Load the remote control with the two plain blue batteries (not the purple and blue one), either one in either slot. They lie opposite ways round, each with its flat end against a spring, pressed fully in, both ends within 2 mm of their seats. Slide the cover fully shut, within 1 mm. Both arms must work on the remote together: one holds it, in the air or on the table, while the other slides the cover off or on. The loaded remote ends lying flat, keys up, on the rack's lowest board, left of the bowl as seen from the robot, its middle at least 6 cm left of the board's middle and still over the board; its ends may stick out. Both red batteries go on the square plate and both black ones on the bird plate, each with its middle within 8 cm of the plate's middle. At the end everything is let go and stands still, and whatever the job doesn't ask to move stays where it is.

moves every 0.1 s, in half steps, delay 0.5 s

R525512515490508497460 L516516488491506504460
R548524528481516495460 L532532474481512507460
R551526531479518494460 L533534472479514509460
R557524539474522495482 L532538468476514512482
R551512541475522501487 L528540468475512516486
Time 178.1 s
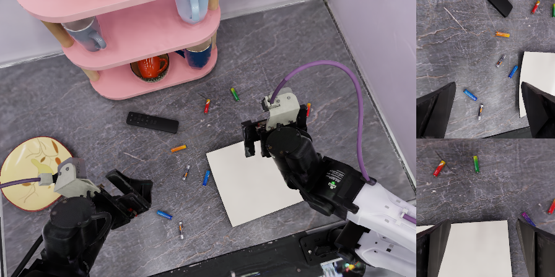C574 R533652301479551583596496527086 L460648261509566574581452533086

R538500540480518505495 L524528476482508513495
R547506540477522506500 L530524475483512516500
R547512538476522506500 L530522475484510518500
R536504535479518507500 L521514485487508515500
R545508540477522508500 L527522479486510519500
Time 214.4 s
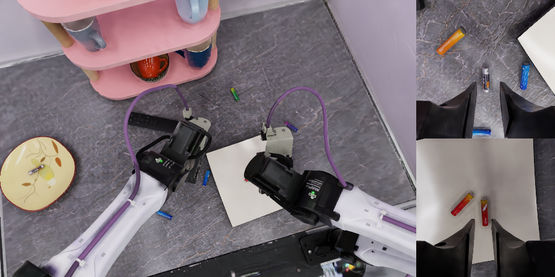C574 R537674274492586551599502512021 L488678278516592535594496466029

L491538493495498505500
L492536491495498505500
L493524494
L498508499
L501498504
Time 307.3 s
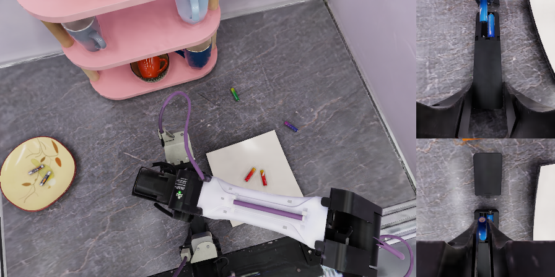C574 R485676270490588545598501520009 L495682240480536591597497522038

R508540479491498495492
R509540482491498495492
R507538481491498495492
R503534482491498495492
R503534482491498495492
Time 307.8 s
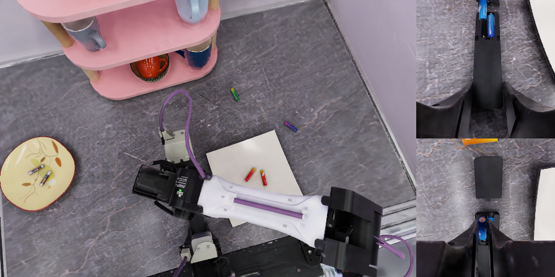C574 R484676271489588546598502520009 L495682240480536591597497522038

R502532484493498496492
R504530487495498496492
R502520492
R499506498
hold
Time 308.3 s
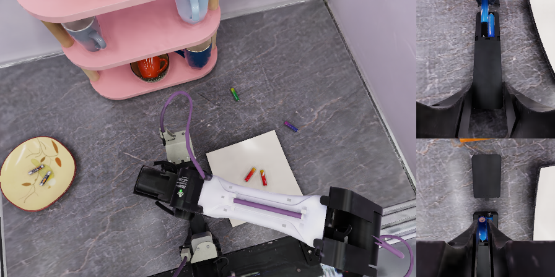C574 R485678270489589545598502520009 L495682240480536591597497522038

hold
R501498502
hold
hold
hold
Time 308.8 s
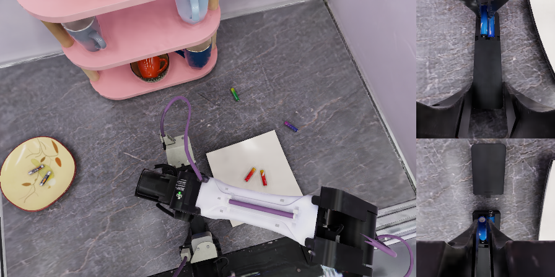C574 R485682268490590542598501521009 L495682240480536591597497522038

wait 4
R501498502500502500514
R501498502500502500511
R501498502500502500510
hold
hold
hold
R499496510504500501500
R497494518510502503500
R495492524512502501500
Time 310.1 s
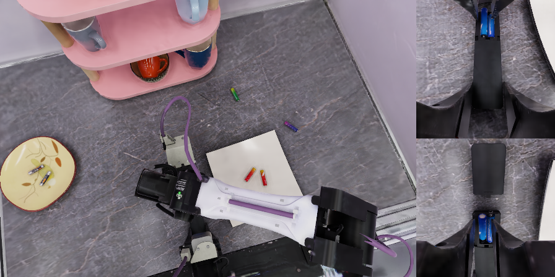C574 R485682268490590542598501521020 L495682240480536591597497522038

R495492526513500504500
R492492527513500504500
R491492531515500504500
R491490531517500505500
R493490533517500505500
R494492527513498504500
R498496522510498503500
R499496516508498502500
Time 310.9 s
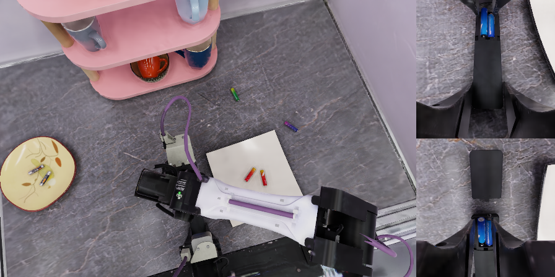C574 R485681270490588546598501520020 L495682240480536591597497522038

R502498515506498502500
R502496515506498502500
R502496515506498502500
R501494513
R497492510
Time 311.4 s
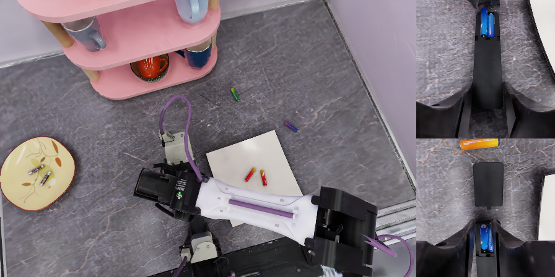C574 R484680273489586550598501519020 L495682240480536591597497522038

R496490505
R498490501
R498490499
R500492500
R500492500
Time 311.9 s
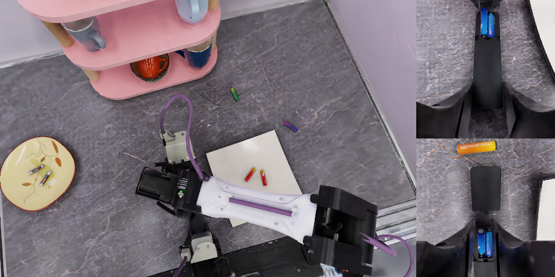C574 R485681274489585552598501520020 L495682240480536591597497522038

R501494498
hold
hold
hold
hold
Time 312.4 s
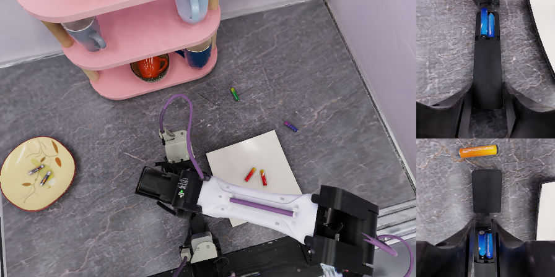C574 R484680275488584552598501520020 L495682240480536591597497522038

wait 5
R502502499499500498487
R501502498499500498487
R501502498501500498492
hold
hold
hold
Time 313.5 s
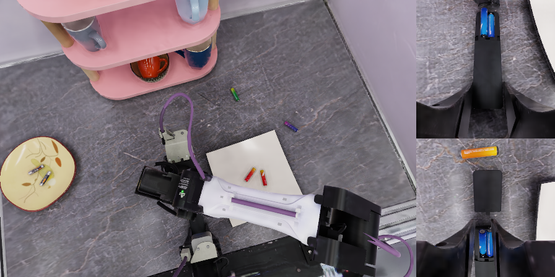C574 R484680275487584552598502520016 L495682240480536591597498522038

R498502493
R498502487
R499502483
R499502481499500502500
R500502477
R503502476
R504500478
R503498482
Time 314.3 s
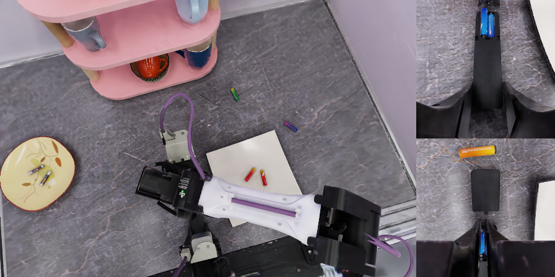C574 R485680274488584553598501520004 L495682240480536591597498522038

R501498482
R501498482
R501500484
R501500484
R501500484
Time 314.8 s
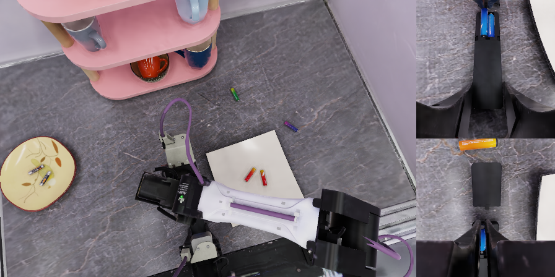C574 R485680272489584553598501520004 L495682240480536591597498522038

R501500484
R500502485
R499504487
R501506490
R501508490
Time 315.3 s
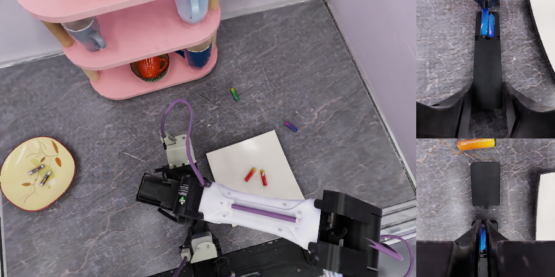C574 R485680272488583554598501519004 L495682240480536591597498522038

R502508492
R502506492
R502506492
R502506494
R502506494
R504506495
R501506496
R501506496
R501504496
R501504498
R501504498
R501504498
R501504498
R501504498
R501504498
R501504498
hold
R501504498
R500506500
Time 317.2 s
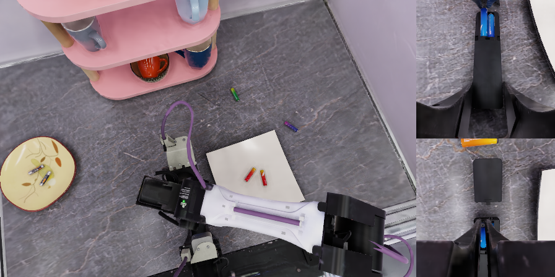C574 R485679271487584553598503520004 L495682240480536591598498522038

R501510502
R501512504
R502516509
R502514509
R502514509
R502512507
R502510507
R502508507
R502508507
R502508507
R503506505
R503502505
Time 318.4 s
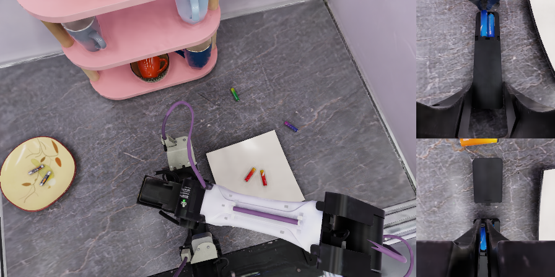C574 R485680271487584553598503520004 L495682240480536591598498522038

R503498505
R503498503
R503498503
R503498505
R503498505
R503498503
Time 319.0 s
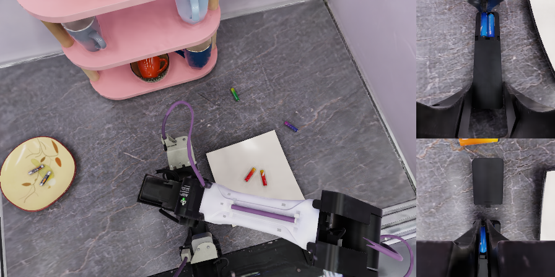C574 R485682271487584552598502520004 L495682240480536591598498522038

R503498503
R503498505
R503498505
R501496513499502498500
R498494522495502496500
R495484524494502498500
R493474523
R493464519
R488454513
R482454505505500504500
R480456498506500508500
R475460499509502511500
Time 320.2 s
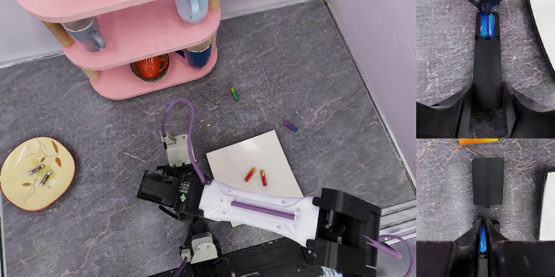C574 R485682272488587548598502520004 L495682240480536591598498522038

R472462496511502513500
R471464498512502516500
R473466501512504516500
R476470506512506516500
R474474511512508518500
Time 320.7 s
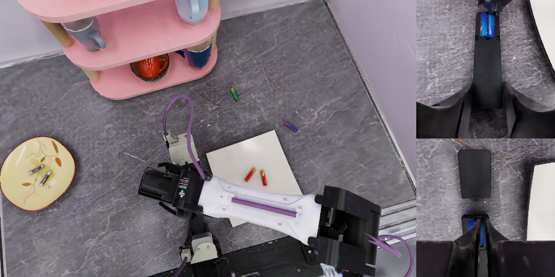C574 R489681270494589545598496521004 L495682240480536591598498522038

R473474513512508518500
R475474516512508518500
R475474516512508516500
R475472516512508516500
R475472516512508516500
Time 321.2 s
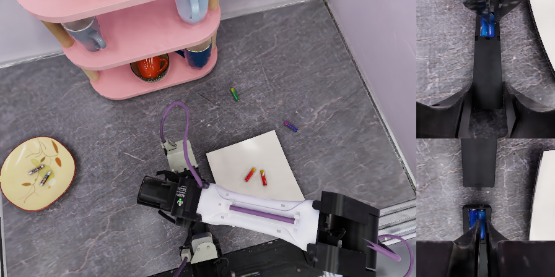C574 R489682266494589544597495524004 L495682240480536591598498522038

R475472516512506516500
R477474516513506514500
R477474516511504513500
R479476515509504513500
R486478513506502508500
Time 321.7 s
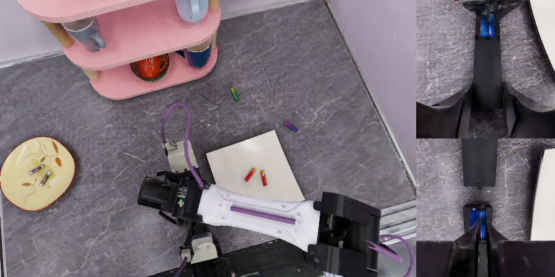C574 R489682266493589544597496523004 L495682240480536591598498522038

R493484509505502504500
R498492506
R499496502
hold
hold
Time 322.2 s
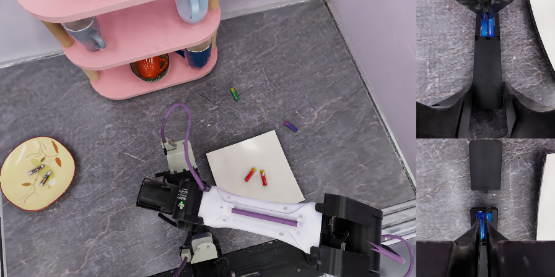C574 R486680268489587548598501521004 L495682240480536591598498522038

hold
R498504499498498499496
R498512499
R501518498
R502524499
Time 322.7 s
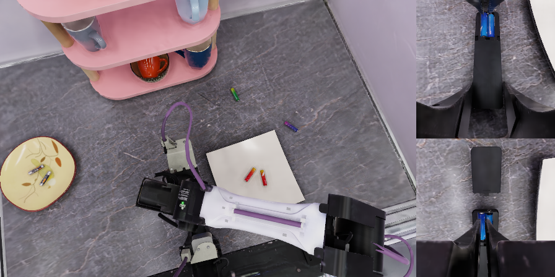C574 R486679268489586550598501520004 L495682240480536591598498522038

R501528498
R502530499
R505530497
R509530498
R511530497498498493500
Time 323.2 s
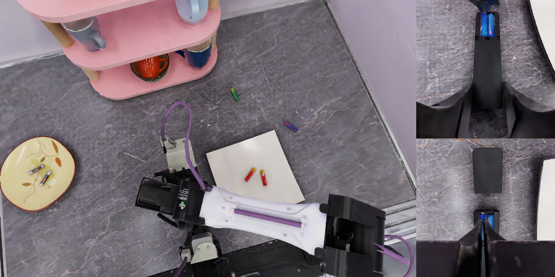C574 R485679268488586550598502520000 L495682240480536591598498522038

R511530497498498493500
R511532497498498493500
R513530498498498493500
R513528498498500493500
R509520498497500495500
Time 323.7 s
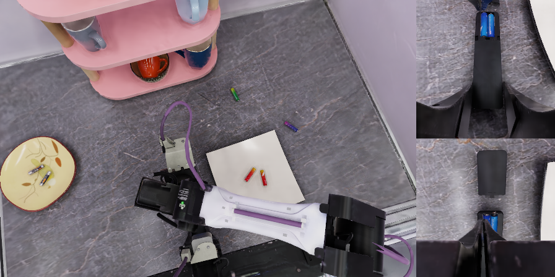C574 R484678269486585551598504520000 L495682240480536591598498522038

R502510499
R501504498
R501504496
R501504498
R501504498
R501504498
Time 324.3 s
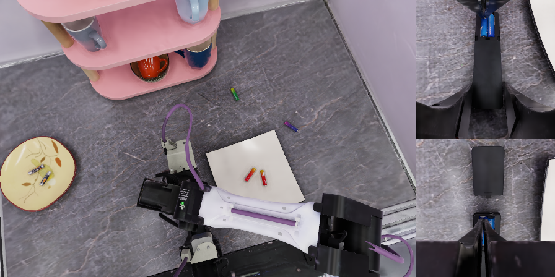C574 R485681268488586550598502520000 L495682240480536591598498522038

R501502496
R501502498
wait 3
R502480501495500496500
R503458505491500495500
R501450519477498492500
R500444537466500488500
R498452551460500488500
R505468547458500488500
R515482527462496487500
R515484506472494490500
R510478501476494495540
R503472505480496498540
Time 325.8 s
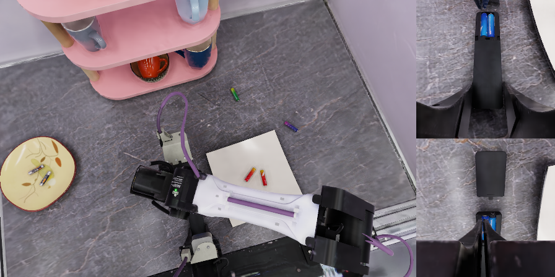C574 R483677275492593537598501518000 L495682240480536591598498522038

R498472516481498501540
R498474522483500501517
R503478520483502501513
R503476518483500501506
R501474513487500502500
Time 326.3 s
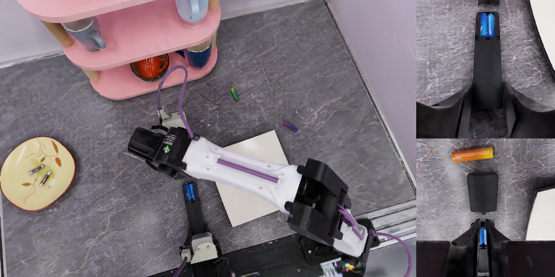C574 R485679277498598521598498520037 L495682240480536591598498522038

R500472508493500502500
R503472503
R501470502
R499470504
R496470505
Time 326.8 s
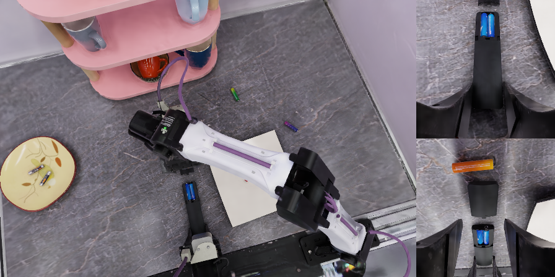C574 R484680281498599511598500520054 L495682240480536591598498522038

R496472505
R498480506
R501486504
R501490502
R499490504
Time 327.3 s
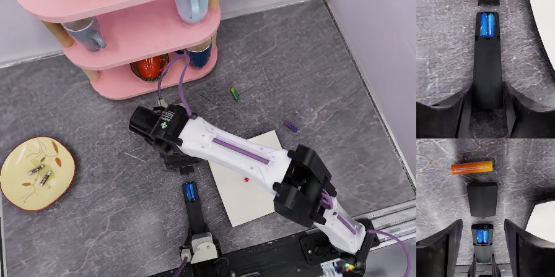C574 R484679281499600509598500520054 L495682240480536591598498522038

R497492503
R498492501
R498492501
R498492501
R500492500
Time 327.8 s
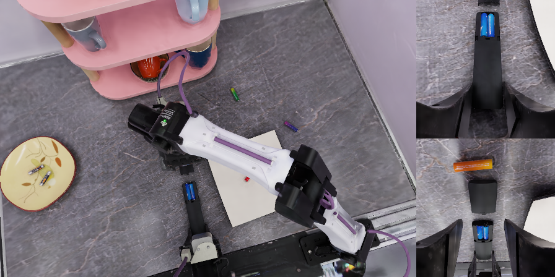C574 R484677281499600509598500520054 L495682240480536591598498522038

R500494500
R500492500
R500494500
hold
hold
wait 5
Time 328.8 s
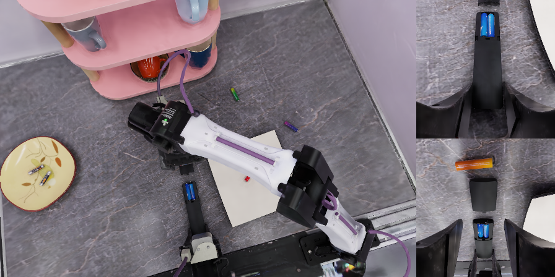C574 R484676281497600509598501520054 L495682240480536591598498522038

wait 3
R502520501
R502534501
R501540502
R501542502
R496538505
R496538505
R495534505
R495532505
R497534503
R499538502
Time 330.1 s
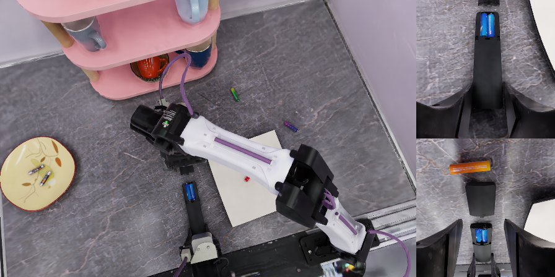C574 R485680281499600509598500519054 L495682240480536591598498522038

R499536502
R499530502
R499526502
R502526501
R502524501
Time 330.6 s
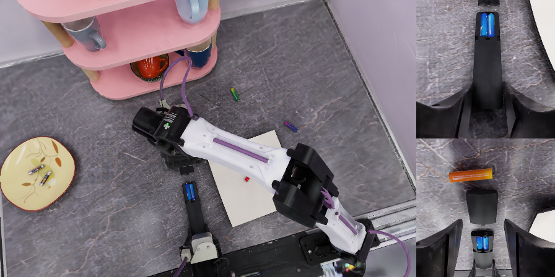C574 R484683281497600509598501519054 L495682240480536591598498522038

R504524501
R504522501
R504520501
R502516501
R502514499
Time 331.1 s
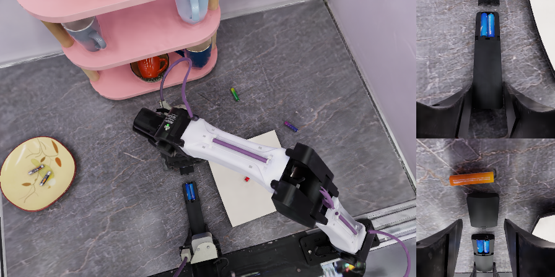C574 R484684281497599510598502519054 L495682240480536591598498522038

R503512497
R503510497
R501504498
hold
hold
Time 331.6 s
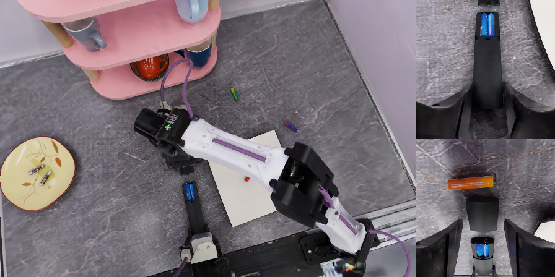C574 R484685282496599510598502520054 L495682240480536591598498522038

R501500498498500499460
R501500498498500499460
R499500498500500500460
R498500499500500500464
R498500499500500500464
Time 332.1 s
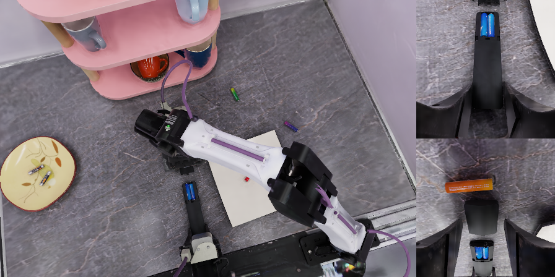C574 R484687282497600509598501520054 L495682240480536591598498522038

R498500499500500500464
R499478498
R499456498
R498424491
R498394485
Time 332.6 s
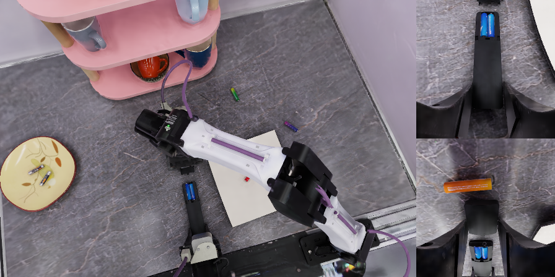C574 R485687282498600509598501520037 L495682240480536591598498522038

R507414454
R515440432
R521462421
R512472429
R504478451504502507490
R499484468506504510490
R494484477507506510490
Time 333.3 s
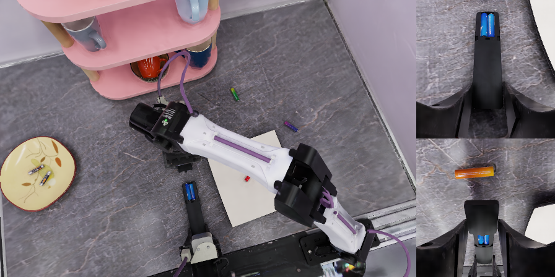C574 R485679279499600509598500520037 L495682240480536591598498522038

R491480481507506512490
R488476482507504512490
R488472484507504512490
R490474483507502512490
R493478481506502510490
